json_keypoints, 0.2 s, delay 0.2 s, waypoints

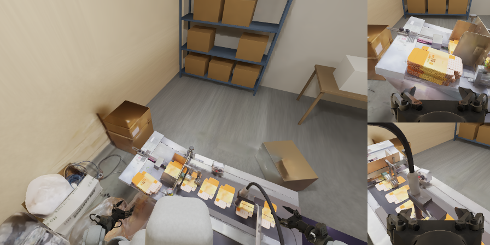R 289 -578 344, 70 38 -60, 47 -88 -2, 89. L 297 330 209, 79 -22 -57, -26 -97 2, 89. Camera -58 -47 1362, 70 4 -71, 8 -100 1
{"right": {"points": [205.1, -623.8, 416.5, 263.8, -529.5, 345.4, 314.8, -626.2, 343.4]}, "left": {"points": [202.2, 356.9, 277.5, 282.8, 277.3, 209.9, 311.1, 382.9, 207.8]}}

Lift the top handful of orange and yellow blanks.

{"left": {"points": [226.3, 344.0, 274.2, 312.7, 285.9, 206.2, 329.4, 348.5, 205.0]}}
